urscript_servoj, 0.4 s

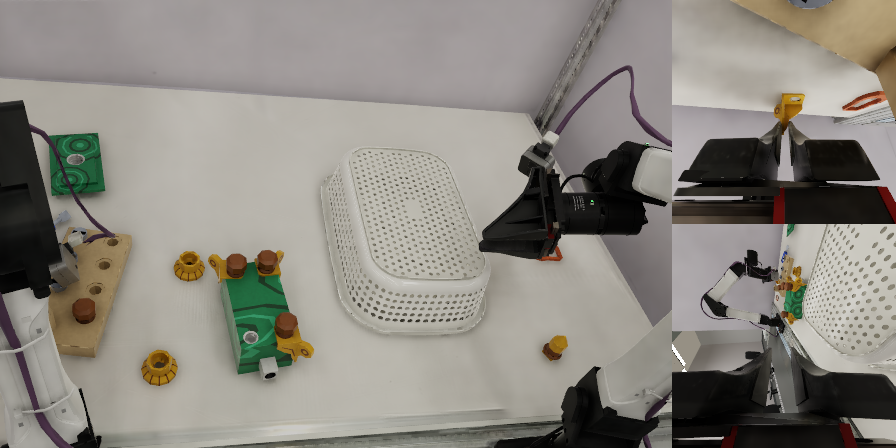R joints -16 88 57 -66 -75 -21, 240 -202 188, 23 94 -26, 18 -30 -94, 31. L joints 18 100 60 -49 -21 92, 256 484 40, -9 34 -94, -96 -28 0, 11. Camera -249 190 731, 66 -24 -71, -15 -97 19
servoj([-0.2751, 1.5293, 1.0032, -1.1542, -1.3175, -0.3700]) # right
rq_move(168) # right
servoj([0.3067, 1.7472, 1.0492, -0.8507, -0.3668, 1.6004]) # left
rq_move(224) # left

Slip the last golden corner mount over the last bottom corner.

servoj([0.3071, 1.6997, 1.1374, -1.0173, -0.3588, 1.6001]) # left
rq_move(255) # left
